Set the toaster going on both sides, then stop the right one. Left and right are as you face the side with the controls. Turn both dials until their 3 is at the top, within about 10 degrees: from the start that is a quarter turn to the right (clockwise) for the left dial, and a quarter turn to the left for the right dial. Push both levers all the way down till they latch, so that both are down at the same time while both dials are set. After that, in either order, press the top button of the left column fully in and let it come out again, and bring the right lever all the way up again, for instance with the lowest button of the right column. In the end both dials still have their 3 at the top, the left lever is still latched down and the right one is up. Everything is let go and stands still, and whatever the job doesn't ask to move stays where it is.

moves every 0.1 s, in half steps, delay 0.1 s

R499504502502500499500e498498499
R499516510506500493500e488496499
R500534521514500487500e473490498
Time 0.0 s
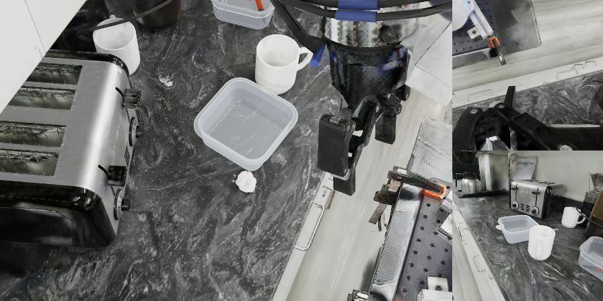C559 R542648332514593466441480422089e649592334

R502556536525500478500e457486496
R504574551534500468500e439480495
R504588564542500462500e420478495
R507596577548498456500e403476497
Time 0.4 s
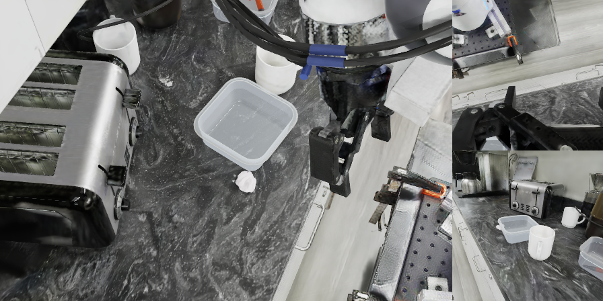C559 R543656336524594477441495420089e644590334

R508600588553494453500e389478503
R505598595556490450500e376480510
R502594601561486449500e366486517
R493588602560480451500e357492525
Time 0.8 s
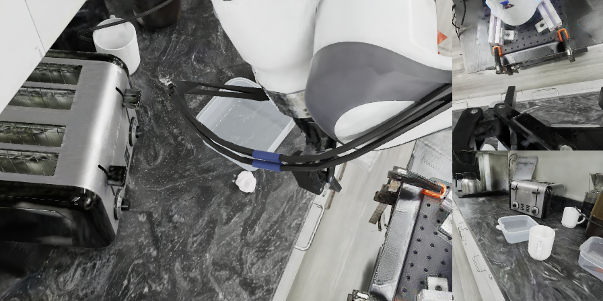C559 R545671349545589504448530420089e630587334

R481580601560472453500e352500536
R465576596556466458500e349508545
R447572587552460463500e348518557
R430574575548456470500e349528566
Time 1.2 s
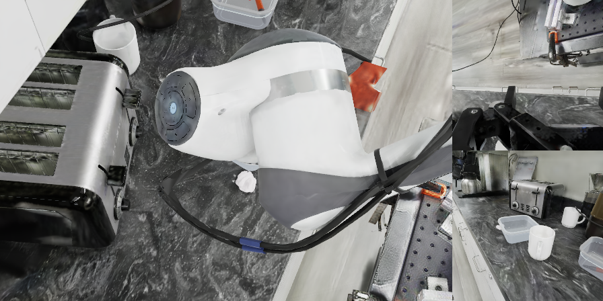C559 R544684365561570538471564429089e611587338

R412576560542450477500e352538571
R394580540536446485500e359548582
R381584521526444495500e369556593
R373584500518446503500e379564600
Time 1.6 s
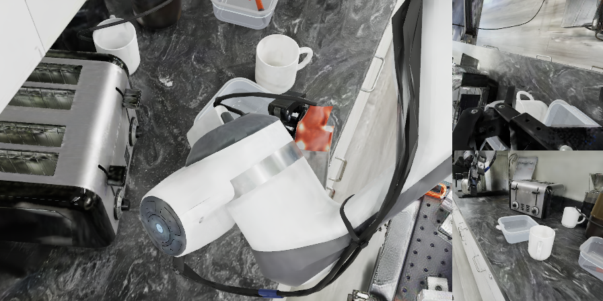C559 R533696374552550569499581442089e592591346

R366580481509450511500e390570603
R363574464503454520500e403576603
R363566449495458526500e416578602
R367554440488462532500e428580602
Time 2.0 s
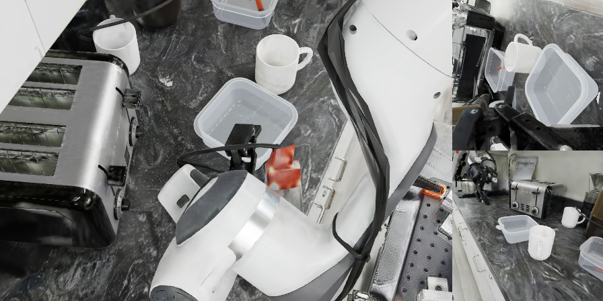C559 R514708372526547584511585449089e578599358

R373540436485468535500e440580599
R381526436482474539500e452578592
R389514438480480538500e461576584
R402502444479486536500e467570576
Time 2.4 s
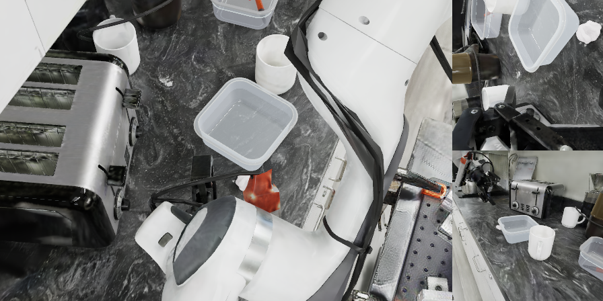C559 R495714362499555584508583445089e570609370

R415494454480490532500e474564567
R430488463483494528500e481556557
R447488474487498523500e485546544
R465490485491500516500e489534530
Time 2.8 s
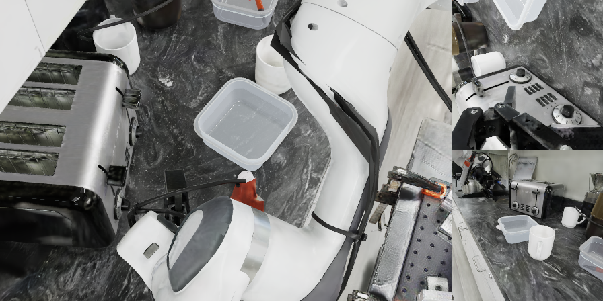C559 R483713355483561578500579438089e567616379

R479492494495502511500e494522519
R489492501498504506500
R494492505499504504500
R494490505
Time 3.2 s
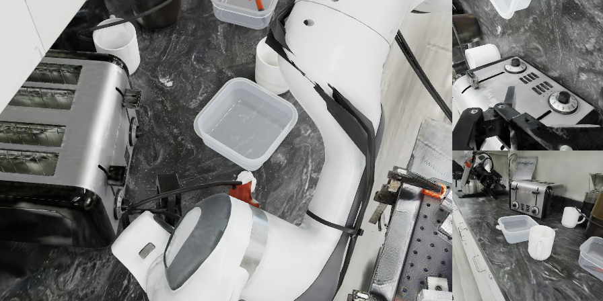C559 R480713353480563575497576435089e566619382

R496490505
R496490507
R496492505
R497494503
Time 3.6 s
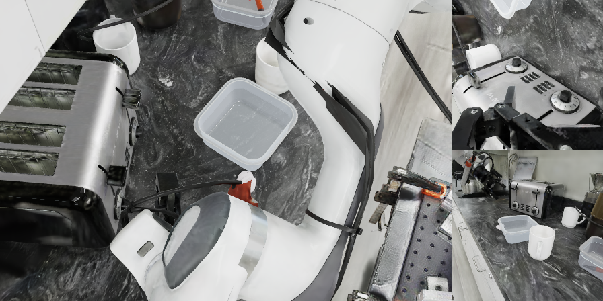C559 R479713353480563575496576435089e566620382

hold
hold
hold
hold
R494526507513490506460
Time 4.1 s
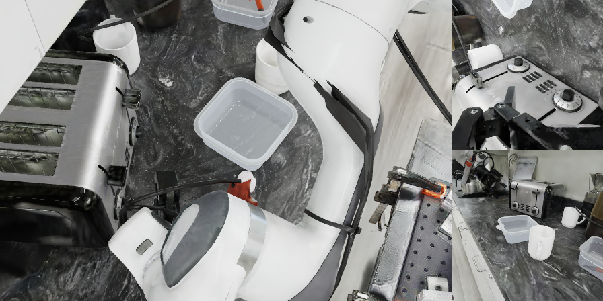C559 R479712353480563576495576436089e566620382

R487552515526482512460
R476580526533474516460
R466596530534468518466
R461584528527470516477
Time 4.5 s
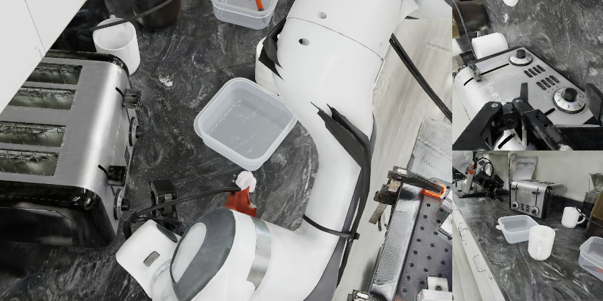C559 R476718356471552580495583444058e563622381

R459568526517474513487
R461546520506480508500
R464532515501486504500
R469520507499490502500
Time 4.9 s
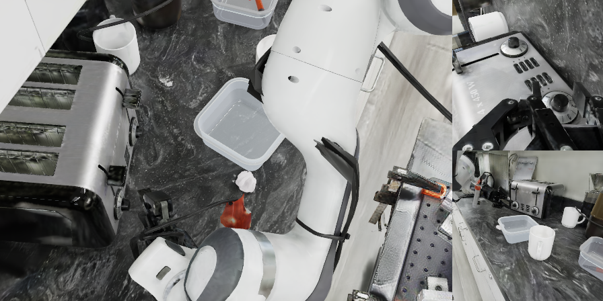C559 R470728361459542581495588452040e559628381

R472516504498492501500
R473516500498494499500
R473516500
R478516498
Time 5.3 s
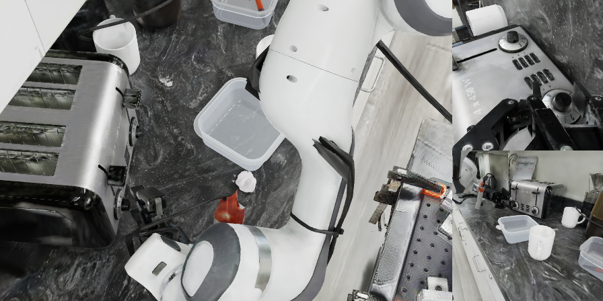C559 R467728363457541580494588452040e559628381

R483516495499494498500
R487516494499494498500
R489514495499494496500
R489514495499494496500
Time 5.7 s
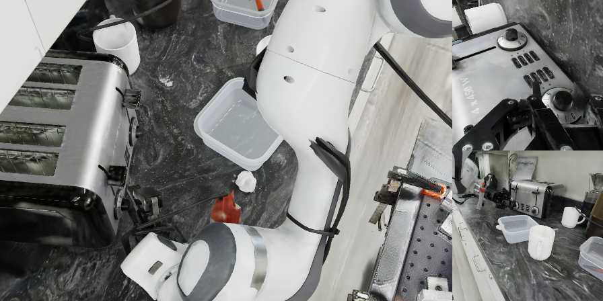C559 R466729363456541580493588452040e558629381

R489512495499494496500
R491508495
R494502498
R496498501
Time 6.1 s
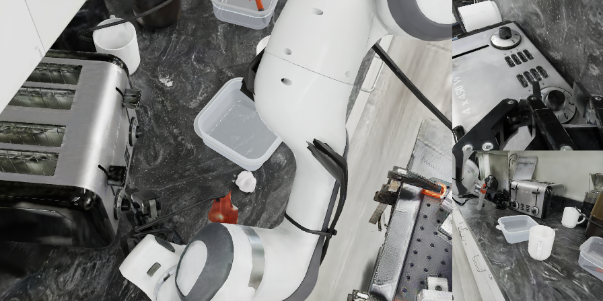C559 R465731362456542579495587451040e558629381

R499494502
R501494502
R501494502
R502494501
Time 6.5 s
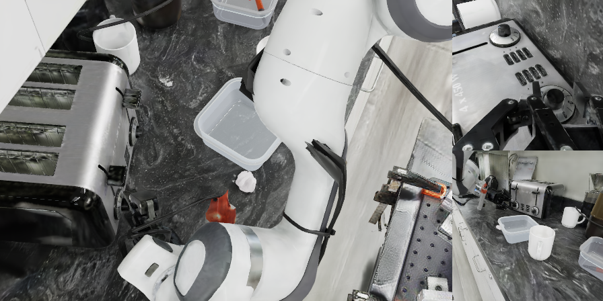C559 R464731362455542579496587451040e558629380

R504498501
R504500499
R506502500
R506502500
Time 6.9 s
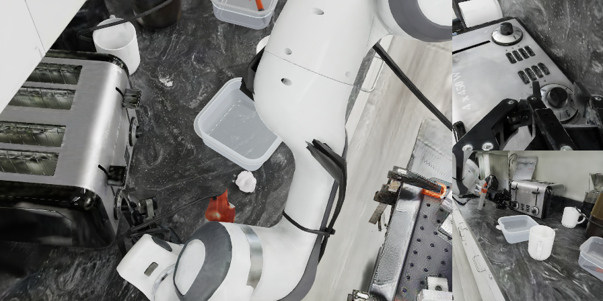C559 R464730362455542579496588452040e558629380

R506502500
R504500499
R504500501
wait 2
R501500502498502501460
R501502502498502501460
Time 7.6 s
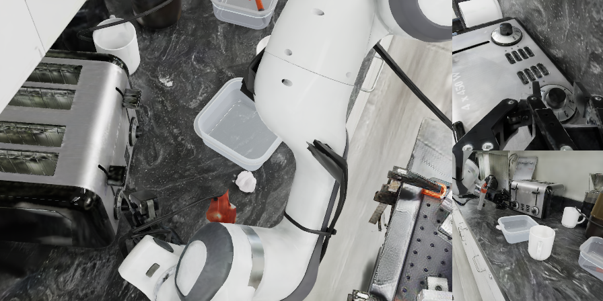C559 R464730362455541579496588452038e558628380

R501504502498502501464
R501504502496502501475
R501502504489502501479
R501502502482502503479
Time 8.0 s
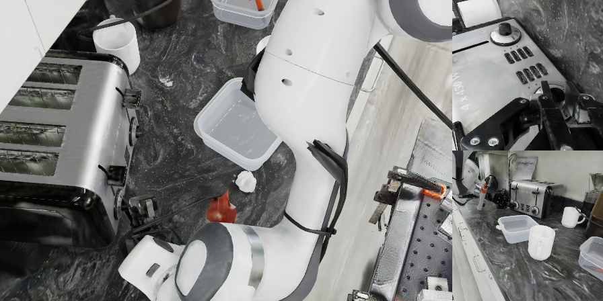C559 R464730362455542579497587451022e558628380

R501502502470502504479
R501504502462502503490
R501504502455502504490
R499504502453502505490
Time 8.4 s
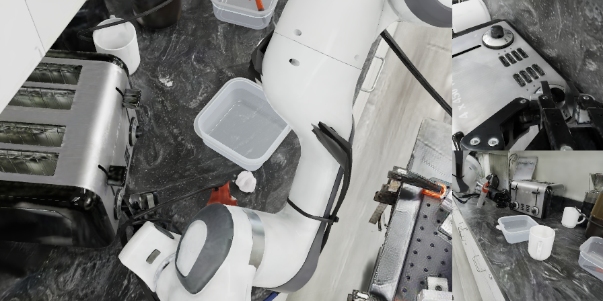C559 R464731362454551573496581441022e562627385

R499504502451502504490
R500504500451502504490
R500504500449502504490
R500504500449504504490
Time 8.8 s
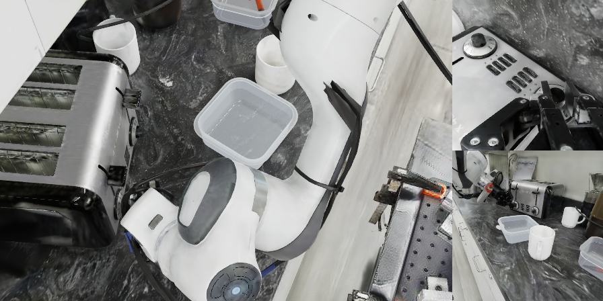C559 R464731361453566559494565424022e570625393

R500504500444504505490
R500504500443504504490
R501504498438504505490
R501502498434504504490
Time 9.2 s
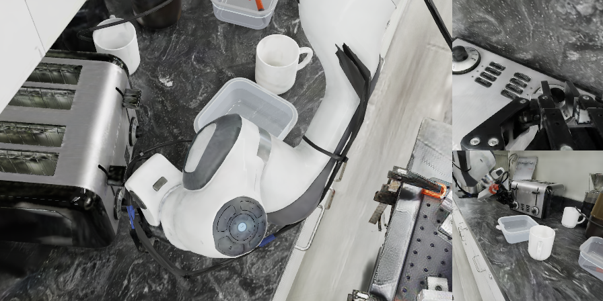C559 R464731361451577541493543410022e579627402

R499502498432504503490
R499502498430502503490
R499502496430502503490
R499502496430502503490
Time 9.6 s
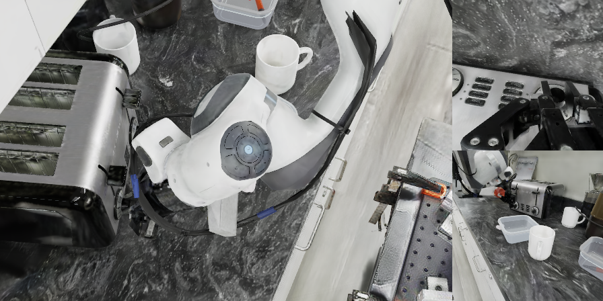C559 R464731361449585515492513401022e589635412

R499502496430502503490
R499500496430502503490
R499500496430502504490
R499500496430500504490
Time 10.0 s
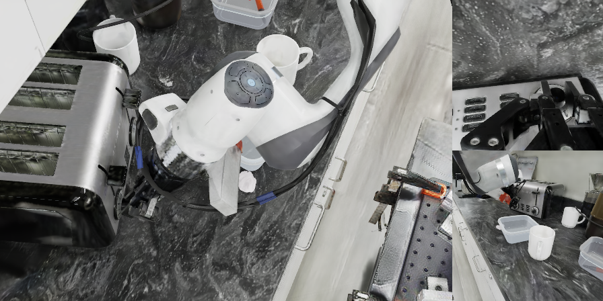C559 R464731360448584488492481402022e598648420

R499500496436500504490
R499500496442500506490e542594519
R499500498459500505490e528564510
R499502498476500503490
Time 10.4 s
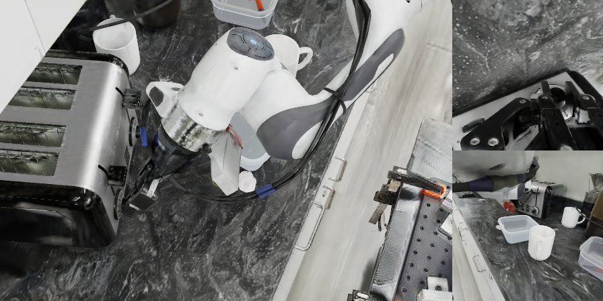C559 R464731359446576464492452413022e604661424

R499502498489500501490
hold
hold
hold
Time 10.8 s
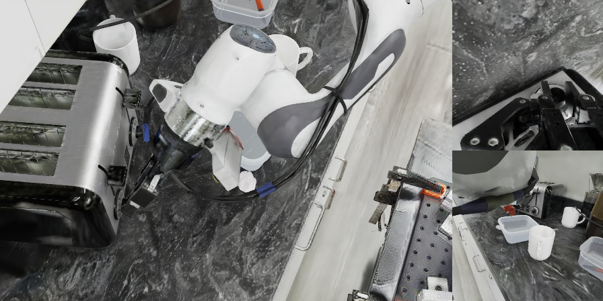C559 R464731359445573459492447416022e606663425

R501502498498498499525
R502502499498498499525
R509502498498498499524
R512500501500500500514e504474499
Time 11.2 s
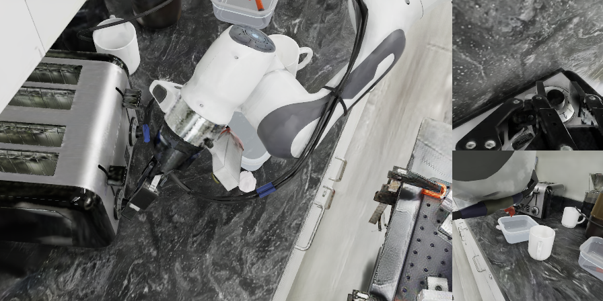C559 R464731358445572458492445417037e606664425

R525494507502500501505e515462500
R536490513
R544468557506500500500
R548448600507498498500
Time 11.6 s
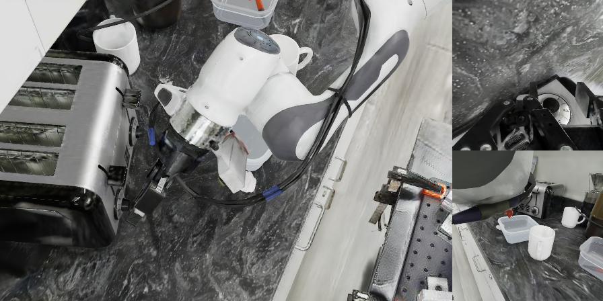C559 R467731357446571455493443418046e608664425

R543448638509500498500
R542458654511500499500
R533486649511500499500
R521508635508498500500e548500500
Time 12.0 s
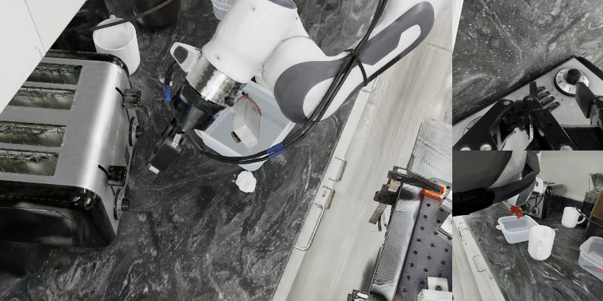C559 R472726375445571456492443418046e620662426

R501520604506498500500e513504500
R483526580
R472528561
R500500500500500500500
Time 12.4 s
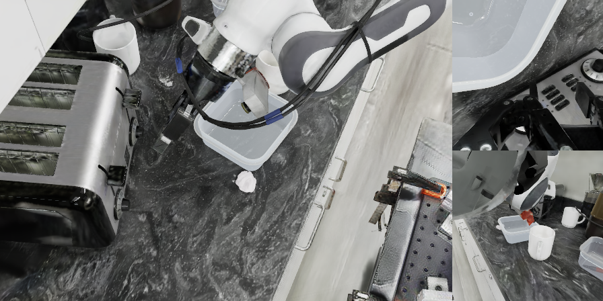C559 R475727387445570456493443418046e626661426

R500500500
R498498508
R498496508
R498496508
R494488515519502499500
R489480524536502498500
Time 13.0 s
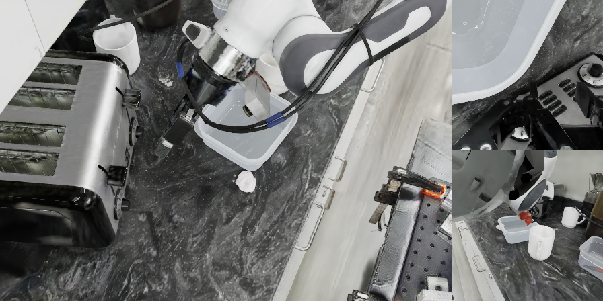C559 R476727385445570455493442419046e626660426

R487484536551502496500
R487486544560504493500
R483498549559504492500
R482506555555504491500
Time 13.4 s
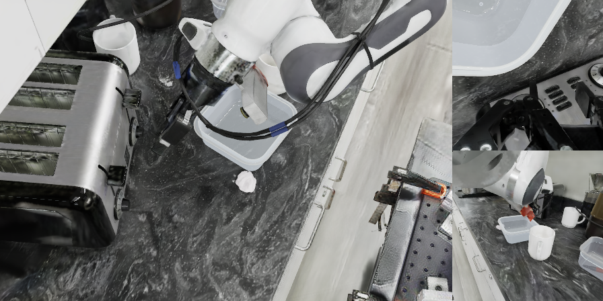C559 R475727388445577467494457410046e623654425

R478514552543506494500
R475520551532506497500
R470516545521506498500
R468512538515506500500
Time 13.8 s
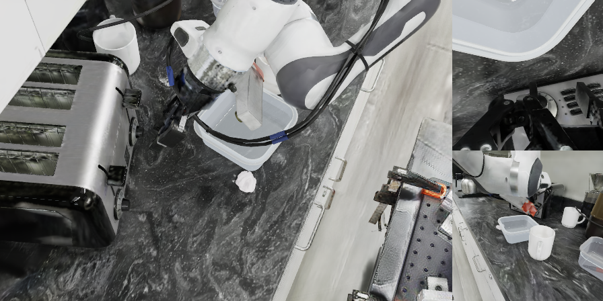C559 R473729391448583481494473404046e617644423

R465504534512506501500
R465500527510506501500
R462498522510504501500
R461496518508504500500
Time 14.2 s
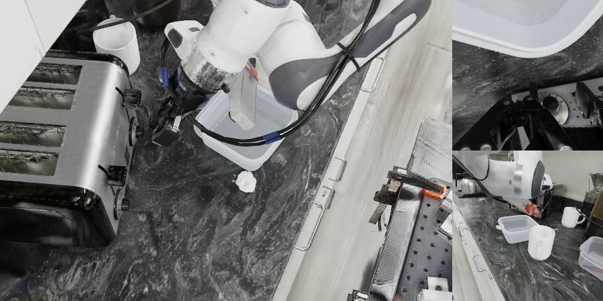C559 R471731394448584483493476403046e614644422

R468496518508504500500
R476496518508506502500
R482496518506506500500
R484496518506506500500
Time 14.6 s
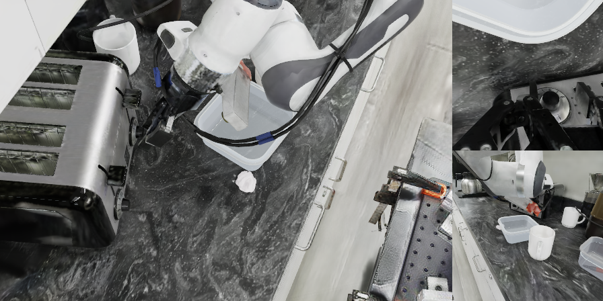C559 R468731394448584483493477403046e611644422

R484496518506506502500
R484496518506504502500
R487496515506504500500
R491498510
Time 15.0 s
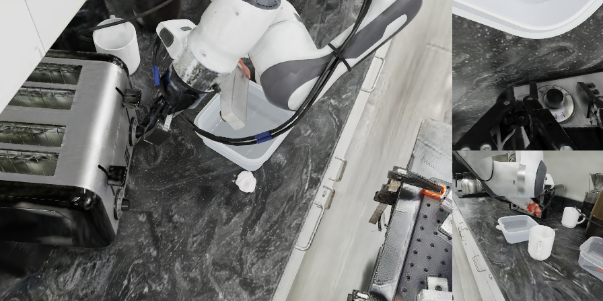C559 R467731395447584485492477403046e611644422

R496498505
R501500504
R505500504
R505500504
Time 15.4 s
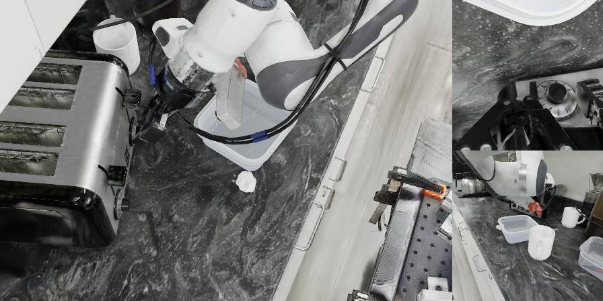C559 R466731396447584487491479403046e609643422

R504502501
R504502499
R503502497
R503500497
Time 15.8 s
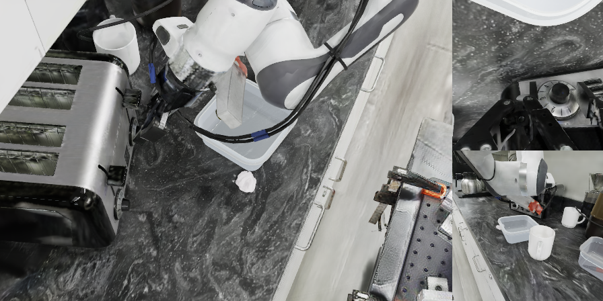C559 R466731396447584487491480402046e609643421

R503500497
R503500497
R503500497
R503500497
R503500497
R503500497
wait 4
R507500498499500502460
R512500495500500500460
R509500496502500501460
R507498498504500501469
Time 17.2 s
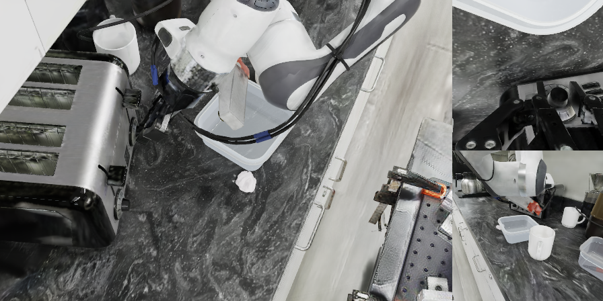C559 R467731395448584487491479403026e610643421

R503498503512500501479
R503498505519500499479
R503498505534500498479
R504498507547500495490
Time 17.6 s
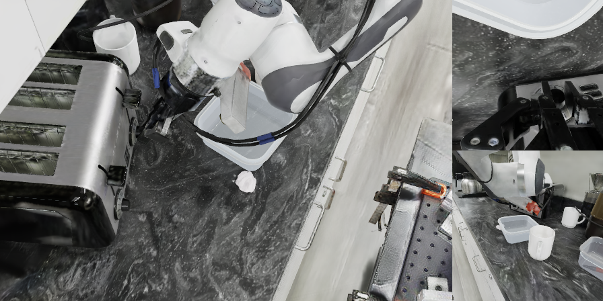C559 R468732395447584490492483402021e609641421

R504498507559500492490
R504496509565502492490
R504496509569502491490
R504496509569502491490
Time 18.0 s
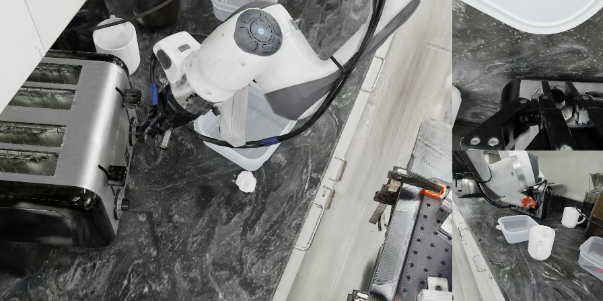C559 R468732396448585511492508401021e604633416

R504496509569502491490
R504496509569502493490
R504496509564502494490
R504494509560502495490
